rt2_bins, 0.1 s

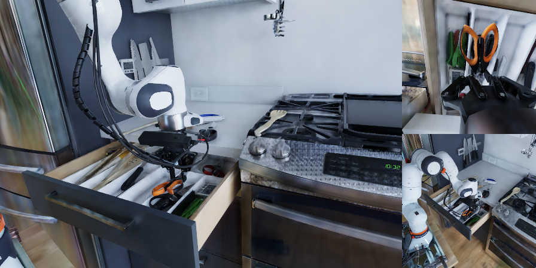R 486 39 -69, -1 -1 -100, -37 93 0, 37. Camera 39 -502 318, 68 65 -33, 68 -73 -6

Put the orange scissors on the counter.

0 127 128 145 128 128 128 254
